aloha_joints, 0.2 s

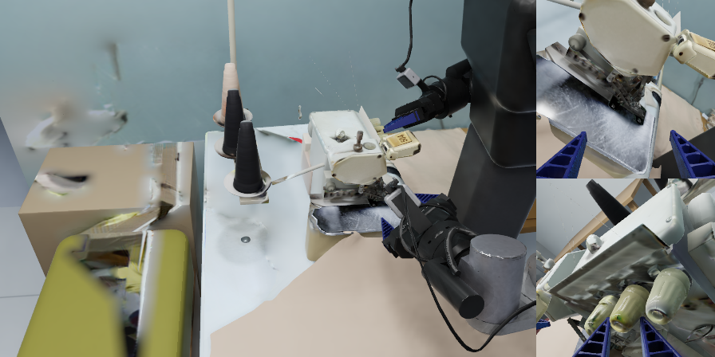R joints 41 -35 38 -131 -10 -13 -62, 217 -46 189, 85 53 -10, 34 -67 -65, 25. L joints 15 35 25 -102 113 92 145, 226 227 186, 26 -92 -29, -74 -38 55, 70. Camera 438 896 772, 4 -79 -62, -100 -5 0
[0.269, 0.606, 0.436, -1.783, 1.966, 1.612, 2.528, 0.68, 0.719, -0.613, 0.664, -2.292, -0.170, -0.226, -1.086, 0.24]

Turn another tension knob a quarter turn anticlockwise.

[0.269, 0.606, 0.436, -1.783, 1.966, 1.612, 2.528, 0.68, 0.730, -0.607, 0.661, -2.307, -0.158, -0.214, -1.101, 0.39]
